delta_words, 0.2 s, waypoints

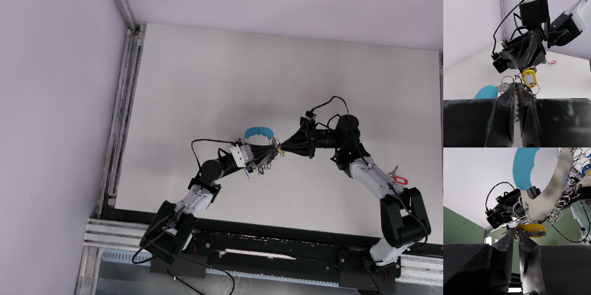R 187 1150 281, -99 9 6, 5 85 -53, 3. L 140 1154 274, 91 -19 38, 38 -3 -92, 2. Camera 1369, 0 97 23, 100 0 0

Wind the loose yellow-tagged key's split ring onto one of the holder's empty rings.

R right 2 up 6 near 2 tipaway 0 close 3 L close 2
